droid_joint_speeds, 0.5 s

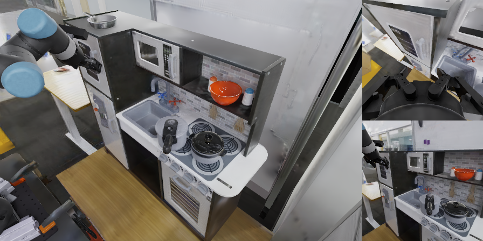R joints -195 -101 129 -147 -59 -33, 505 137 264, 53 40 -75, 48 -87 -12, 85. Camera 142 -620 628, 60 48 -64, 63 -78 0

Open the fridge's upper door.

[0.04, 0.07, 0.07, -0.28, 0.14, -0.24, 0.00]
